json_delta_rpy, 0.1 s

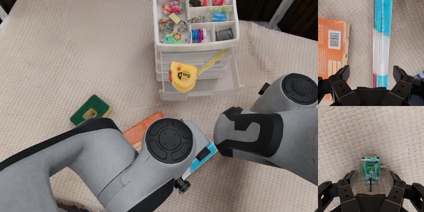R 390 -222 29, 0 0 -100, -38 -93 0, 61. L 224 -10 110, 0 0 -100, -62 -79 0, 79. Camera 131 -15 843, 33 7 -94, 22 -98 0

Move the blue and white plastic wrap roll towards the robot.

{"right": {"grip": 0.72}}
